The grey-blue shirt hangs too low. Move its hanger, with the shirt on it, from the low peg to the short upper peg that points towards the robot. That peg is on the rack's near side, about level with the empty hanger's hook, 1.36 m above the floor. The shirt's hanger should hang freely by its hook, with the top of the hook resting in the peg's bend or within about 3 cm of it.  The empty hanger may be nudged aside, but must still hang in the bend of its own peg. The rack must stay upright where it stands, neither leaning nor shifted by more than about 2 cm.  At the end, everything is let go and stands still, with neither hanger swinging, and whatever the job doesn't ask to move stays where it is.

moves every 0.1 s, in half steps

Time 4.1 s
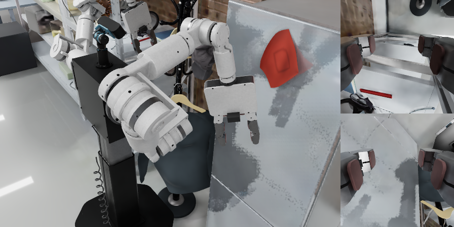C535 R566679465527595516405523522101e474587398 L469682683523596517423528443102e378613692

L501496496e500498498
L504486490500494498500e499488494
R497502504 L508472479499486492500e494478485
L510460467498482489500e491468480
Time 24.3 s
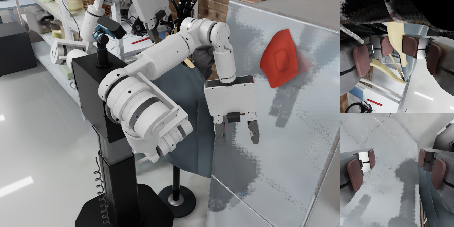C535 R565679465527595516405523522101e474587398 L500638599532593516431535436016e414580625

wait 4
L500502500
hold
L500500500500498500507
L500500500500498500507
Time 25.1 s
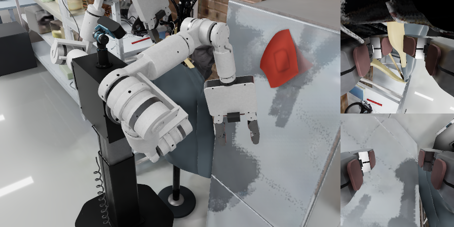C535 R565679465527595516405523522101e474587398 L500638599533593516432535436022e414580625

L500500500500500500508
L500500502500500500510
L497496504500500498511
L495494505502500498513
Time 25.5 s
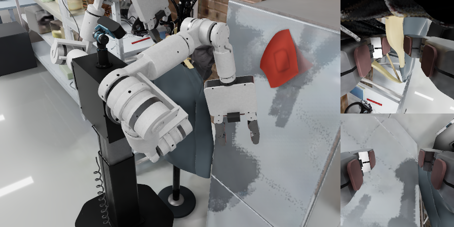C535 R565679465527595516405523522101e474587398 L499638599533593517432535436038e413580625

L485486514506500499500
L478476521509500495500
L477474518509502495500e460484499
L475476514509502495500e462484496
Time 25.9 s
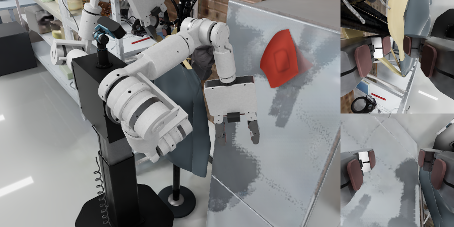C535 R565679465527595516405523522101e474587398 L496634602535591521432540438037e409578625

L462478496505500497514
L448482475500502502514
L443486464499504504516
L444490458498504502516
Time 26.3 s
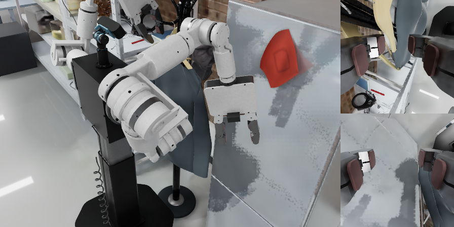C535 R565679465527595516405523522101e474587398 L484630597535591522431541440063e402575623

L439492463498502502529
L434496468500502502525
L451498479500502500520
L466498488500500500513
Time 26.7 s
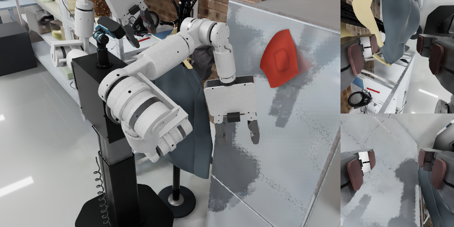C535 R565679465527595516405523522101e474587398 L472629591534592521430540441100e396573622

L483498495
hold
hold
hold
